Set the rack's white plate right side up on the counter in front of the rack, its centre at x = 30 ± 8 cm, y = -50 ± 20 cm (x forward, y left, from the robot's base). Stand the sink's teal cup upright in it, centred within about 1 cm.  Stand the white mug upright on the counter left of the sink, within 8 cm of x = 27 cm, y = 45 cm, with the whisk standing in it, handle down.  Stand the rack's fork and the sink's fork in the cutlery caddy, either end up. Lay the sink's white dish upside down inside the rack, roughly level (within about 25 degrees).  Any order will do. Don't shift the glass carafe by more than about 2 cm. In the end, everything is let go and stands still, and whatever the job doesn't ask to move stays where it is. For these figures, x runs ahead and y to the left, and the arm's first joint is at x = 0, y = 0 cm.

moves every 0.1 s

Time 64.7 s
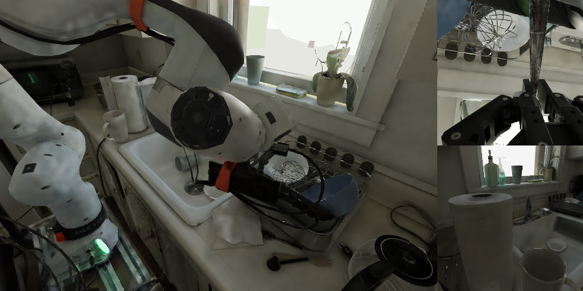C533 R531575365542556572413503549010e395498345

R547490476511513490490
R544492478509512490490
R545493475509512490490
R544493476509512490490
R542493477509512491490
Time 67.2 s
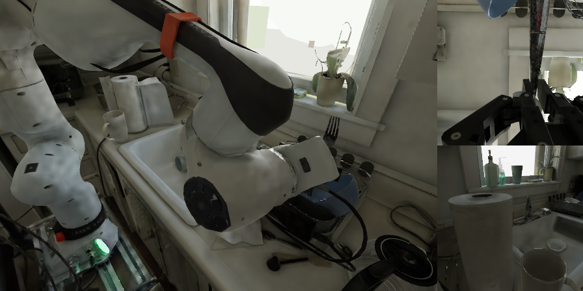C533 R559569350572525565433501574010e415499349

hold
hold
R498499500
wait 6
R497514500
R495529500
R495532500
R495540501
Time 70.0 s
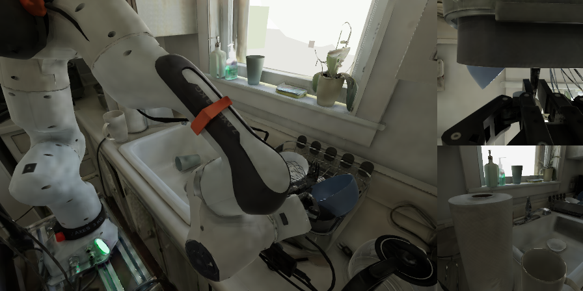C533 R556598350572524565432502573010e431504353

R497510502
R497508502
R497506502
R498505502
R498505502
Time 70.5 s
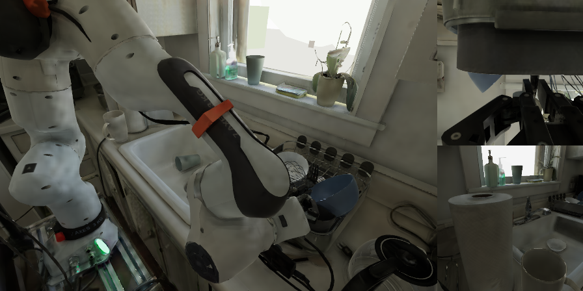C533 R556599350572524565432502574010e432504353

R498504502
R498503501500500500515
R499502500500500500515
R500500500500500500515
R500500500500500500506
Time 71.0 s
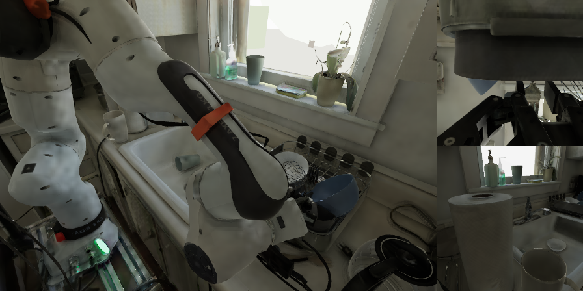C533 R555600351572524565432502574025e432504353

hold
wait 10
R485487491500499503500
R470475482500498506500
R465468487499496511500
R465462494499495515500
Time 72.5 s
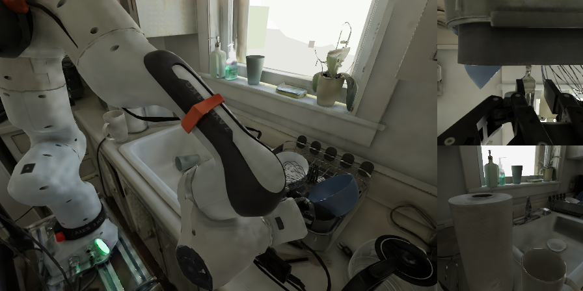C533 R550597347568529568430499571025e427503351

R469461508499494520500
R473463517498493523500
R476466522497493525500
R480467524495494526500
R486470525494496526500
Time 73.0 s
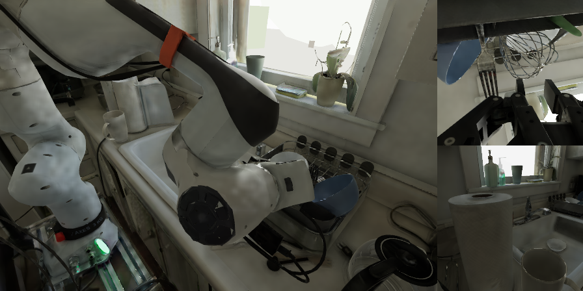C533 R541585353551544574425481563025e412499348

R490473526492499526500
R494479527491502525500
R498483528489504524500
R502488529488507522500
R505491528487509520500
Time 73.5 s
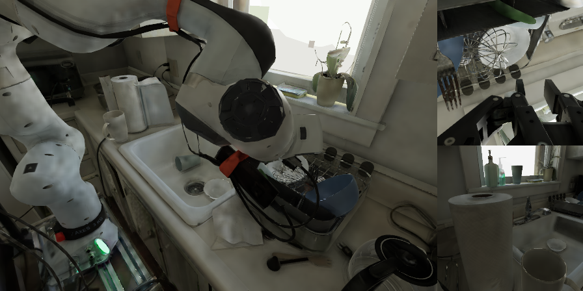C533 R537577367531565570433463564025e407498348

R508494529487511519500
R509496529486513518500
R512498531484515517500
R515500533483516516500
R519502534483517515500
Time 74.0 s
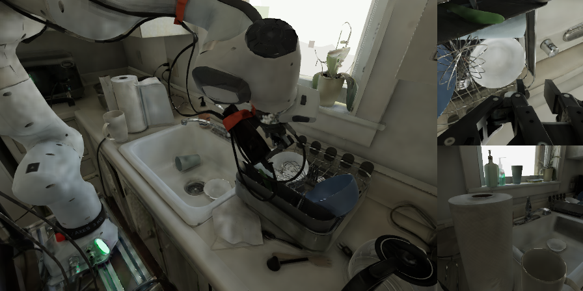C533 R537577381522581554451461578025e407497352

R522505533482518514500
R525509531482519512500
R527510530482520510500
R529511529482520508500
R530512529481520506500
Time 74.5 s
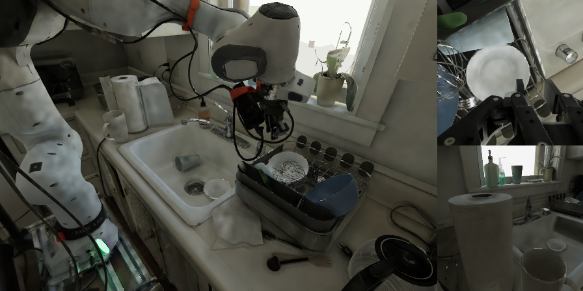C533 R541582395516593533474472592025e414499358

R531513528481521504500
R532514528480521502500
R533516527480521499500
R534517526480521496500
R534519524480522494500
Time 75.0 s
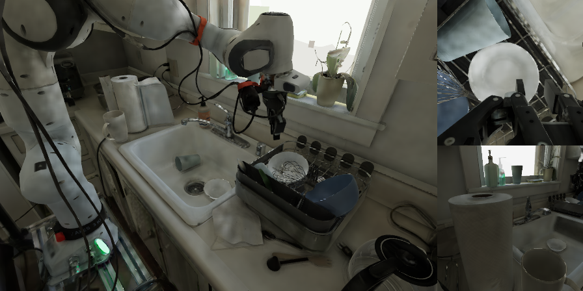C533 R547590405516599506496495600025e424502366

R535520523480522492500
R530512517485516493500
R528510516486514492500
R526507512487514493500
R524506510487514493500
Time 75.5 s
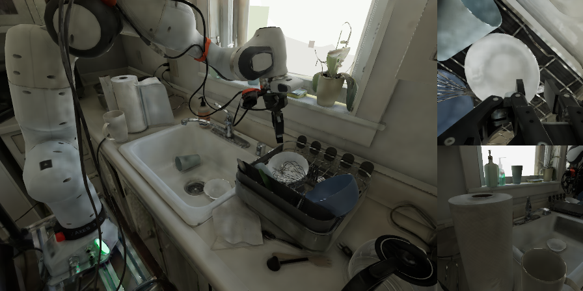C533 R553598412520597485514512598025e432507375

R520502508489510494500
R519501507490509494500
R518499506491509495500
R516498505491509495500
R516498506491508495500
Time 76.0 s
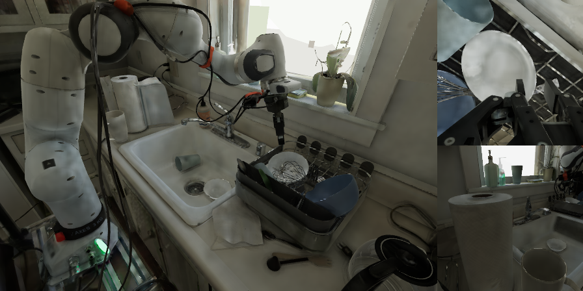C533 R556602414521595475523520595025e437511380

R516498506491507494500
R515498506491507494500
R515498506492507494500
R514495505493506495500
R512493503494504496500
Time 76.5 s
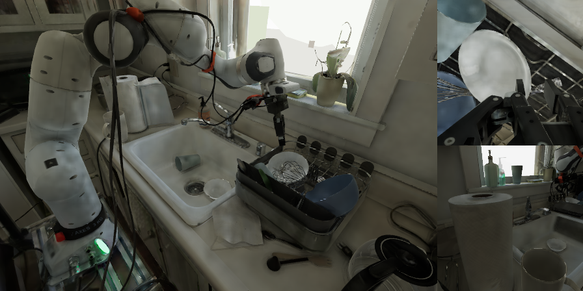C533 R558604416521593469529525593025e439514384

R511491502495503496500
R510490501496503496500
R509490500496503496500
R509491500497503496500
R507493502497502496500
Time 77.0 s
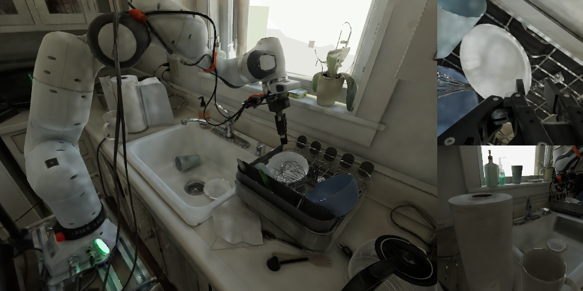C533 R560603416522591466531526591025e440515386

R505496502498501497500
R502499501
hold
hold
hold
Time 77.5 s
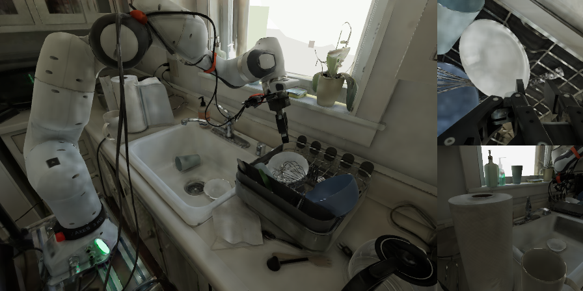C533 R561602417524590464532527591025e441516387

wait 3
R502511496
R505522492502499501500
R508532488
R510539486
R509535489503499501500
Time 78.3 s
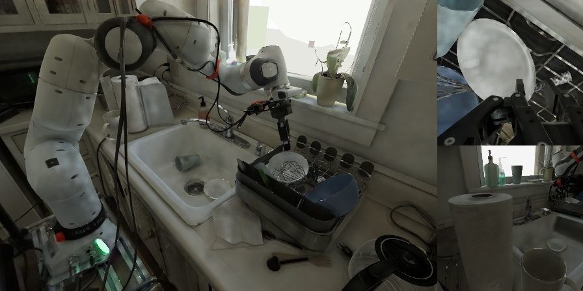C533 R563609413523590463533529590025e443518387

R506528493503498500500
R504518497503498500500
R502512500503498500500
R500507501503498500500
R500505501504498500500
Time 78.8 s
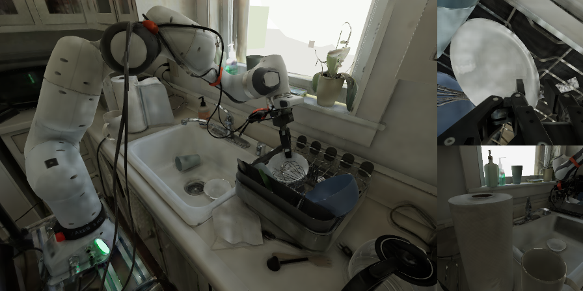C533 R564615411522590463533529590025e445520388

R500505501504498500500
R500505501504498500500
R499505501503498500475
R498504501503499501475
R497502501503499501478
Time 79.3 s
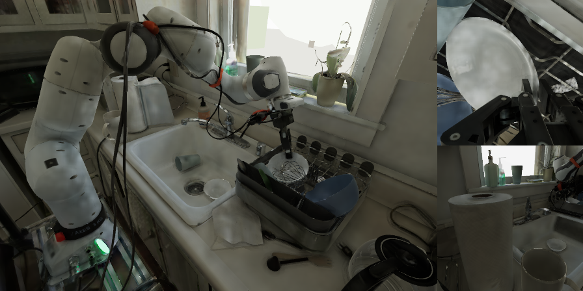C533 R565616411523590464532528590012e445520388

R497500501502499501488
R498499501502499501493
R498500502501500500494
R498500502501500500494
R498501502
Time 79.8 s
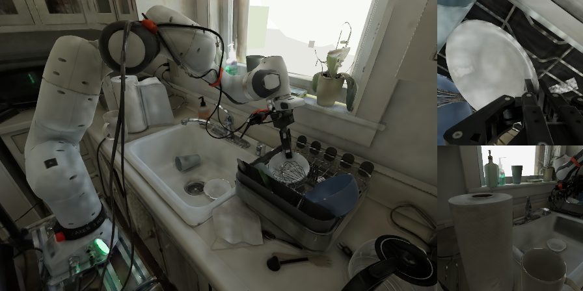C533 R565616411523591466531526591007e444519387

R498501502
R498501502
R499501502
R497492505
R496482507
R492462513
R489444517
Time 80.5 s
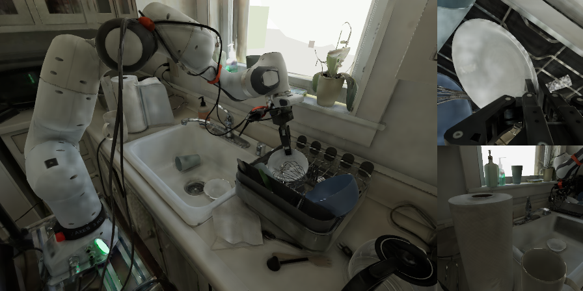C533 R564613413524591467531525592006e443518387

R491451513
R495463506
R499479498497501501494
R502490494496501501494
R503493494496501501494
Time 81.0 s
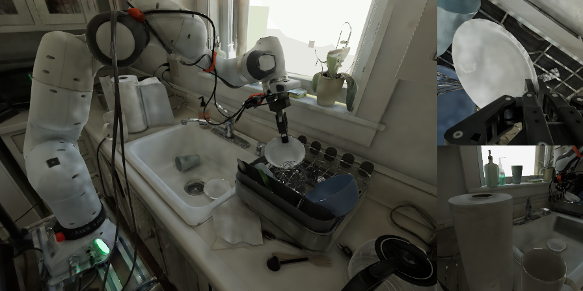C533 R561602417523592468531524592006e440515386

R505493495497501501494
R506494496
R506496497
R506500498
R504502499
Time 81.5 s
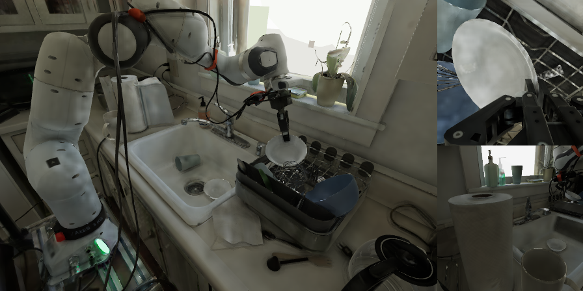C533 R561600416522592467532526591006e440516386

R502502499
hold
hold
R500498499
R500498499
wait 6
R483483492497502505495
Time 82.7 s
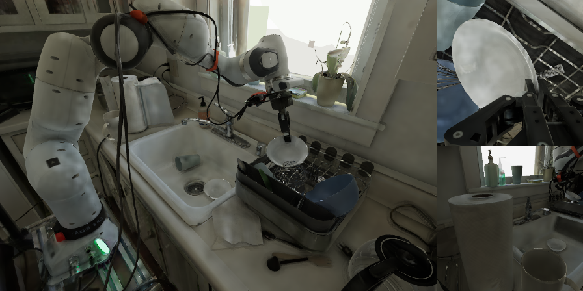C533 R562601415522591465532527591006e441516387

R467467484495504511495
R454452479493506515495
R448444479493506516495
R447448476493506516495
R449456473493505516495
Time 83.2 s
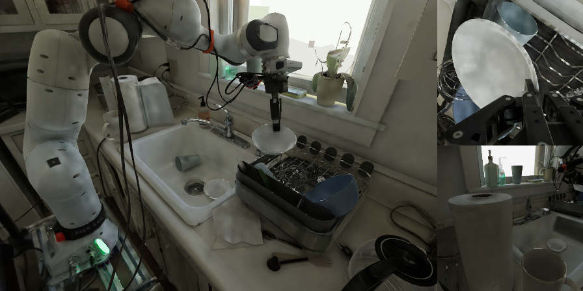C533 R546584406502589455533542585006e437513384

R458471468494503513495
R466482465494501511495
R473490468495500508495
R475498464494498507495
R475503461494497506495
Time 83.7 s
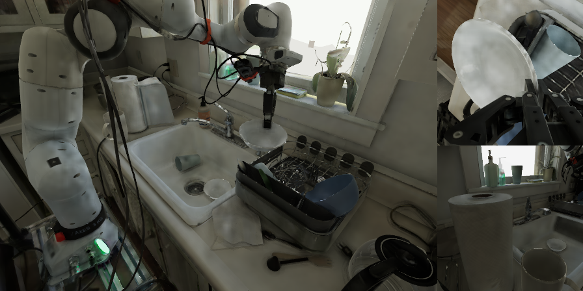C533 R536576393490585448529553580006e434509381

R478505466496497504495
R478509464496496503495
R479511462497496503495
R482514462497495502495
R485517460498494501495
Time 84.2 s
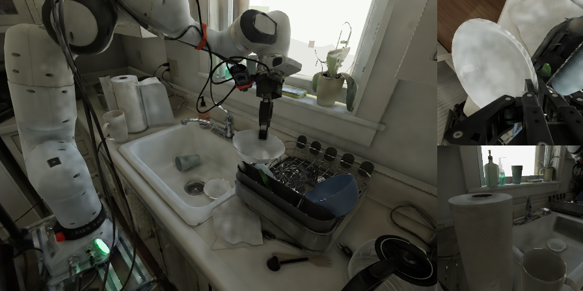C533 R530578378486580441524560576006e429506376

R486520458498493500495
R486522457498492500495
R488518468499493499495
R489519469500493499495
R490520467500493499495
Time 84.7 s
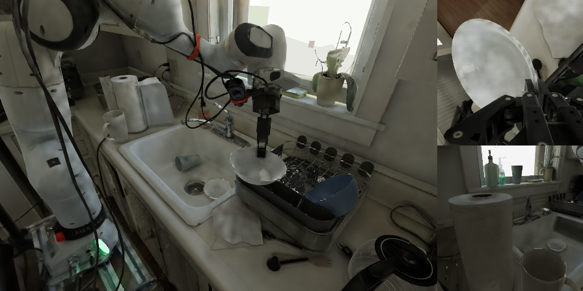C533 R527582364488576436520565574006e425503370

R491522461500492499495
R492519470501493499495
R493520470501492499495
R494522469501491499495
R495524465501491499495
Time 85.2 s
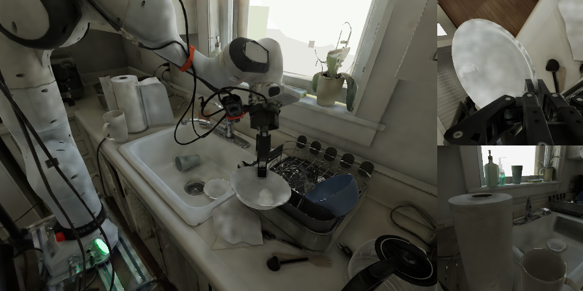C533 R526588349493573432515568572006e421501365

R497527462501490498495
R499529461502489498495
R499529463503488498495
R501531465503488498495
R503531466504487498495
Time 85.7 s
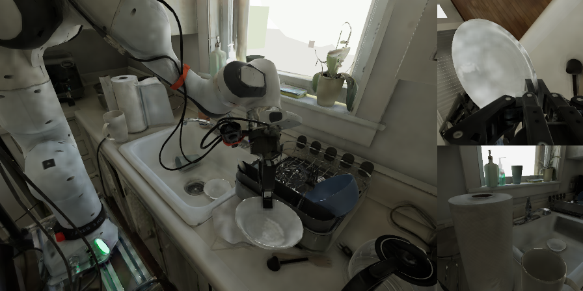C533 R528597332501572431508569572006e419500360

R505532467504486498495
R503525479504489498495
R505526481505489498495
R509527481506488497495
R513531477506486497495
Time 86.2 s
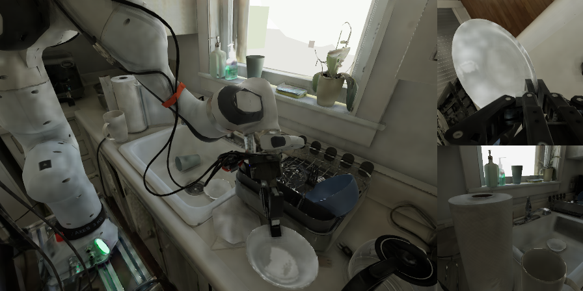C533 R531605321511573433499567574006e419500357

R509526481505489498495
R511529480505489498495
R515531481505488498495
R519535477506487497495
R514530482505489498495
